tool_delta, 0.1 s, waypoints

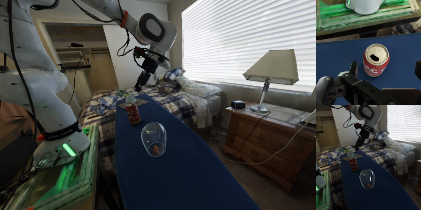R -128 114 524, -61 77 -16, -26 -1 97, 87. Camera 289, -4 38 92, 99 11 0

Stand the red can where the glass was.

R496499501502501499500
